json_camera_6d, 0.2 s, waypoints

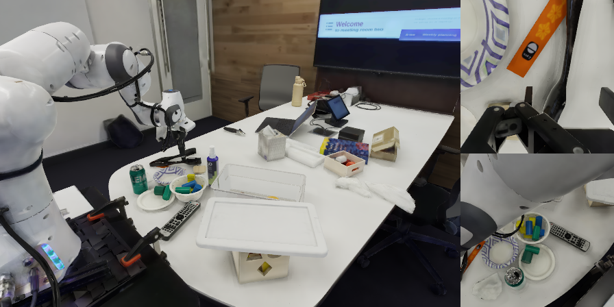R -239 10 1280, 4 82 58, -22 -55 80, 72. Camera 635, -1 -90 -44
{"arm": {"position": [-0.239, 0.010, 1.280], "rotation": [-0.975, 0.162, -0.154, -0.219, -0.554, 0.803], "gripper": 0.072}}

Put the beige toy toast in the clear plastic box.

{"arm": {"position": [-0.227, 0.013, 1.260], "rotation": [-0.887, 0.252, -0.386, -0.461, -0.472, 0.752], "gripper": 0.084}}
